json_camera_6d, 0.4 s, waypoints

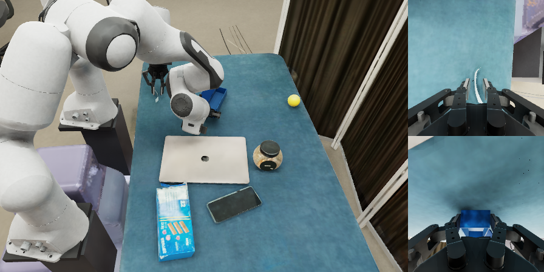R 19 -95 1196, 26 -1 97, -93 -27 25, 52. L -201 -196 1276, -9 89 44, -97 2 -26, 24. Camera 847, 0 -67 -74
{"right": {"position": [0.019, -0.095, 1.196], "rotation": [-0.261, 0.962, 0.079, -0.929, -0.273, 0.248], "gripper": 0.052}, "left": {"position": [-0.201, -0.196, 1.276], "rotation": [0.238, 0.447, -0.862, -0.967, 0.023, -0.255], "gripper": 0.024}}

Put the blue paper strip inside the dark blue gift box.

{"right": {"position": [0.019, -0.095, 1.196], "rotation": [-0.262, 0.962, 0.080, -0.929, -0.274, 0.249], "gripper": 0.051}, "left": {"position": [-0.199, -0.195, 1.276], "rotation": [0.242, 0.442, -0.864, -0.966, 0.030, -0.255], "gripper": 0.000}}
